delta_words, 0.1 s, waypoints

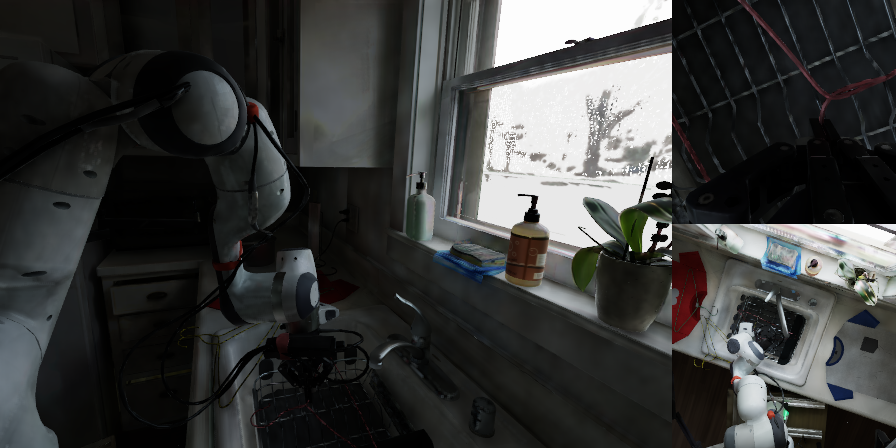R -44 551 645, 12 99 -10, -99 13 9, 4. Camera 517, 1 22 98, 100 -3 0

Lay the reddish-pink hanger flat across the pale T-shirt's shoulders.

R up 46 near 1 tipleft 1 close 4
